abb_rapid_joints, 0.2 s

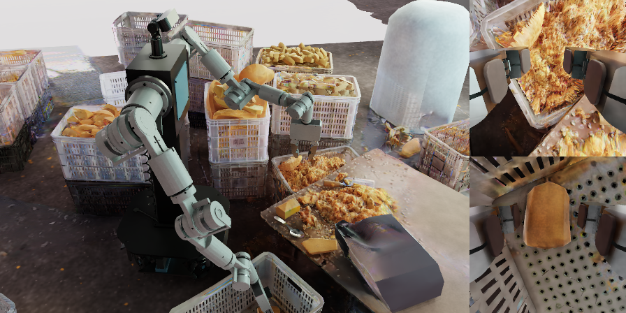R joints -57 70 4 -30 88 18 -20, 496 -348 47, 28 16 -94, 35 -93 -6, 101. L joints -133 -99 130 -50 -3 99 -119, 636 406 401, 4 34 -94, 99 -12 0, 63. Camera 456 -1499 1675, -9 82 -56, 99 10 0
T_ROB_R: MoveAbsJ [-56.9,70.0,3.6,-29.6,88.3,18.2,-19.6], vmax, fine, tool0;
T_ROB_R: g_MoveTo 100.7;
T_ROB_L: MoveAbsJ [-133.3,-98.8,130.0,-50.1,-2.8,98.9,-119.1], vmax, fine, tool0;
T_ROB_L: g_MoveTo 63.2;

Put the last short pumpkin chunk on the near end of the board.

T_ROB_R: MoveAbsJ [-58.1,71.6,6.8,-26.3,90.9,18.3,-25.6], vmax, fine, tool0;
T_ROB_R: g_MoveTo 100.4;
T_ROB_L: g_MoveTo 58.3;
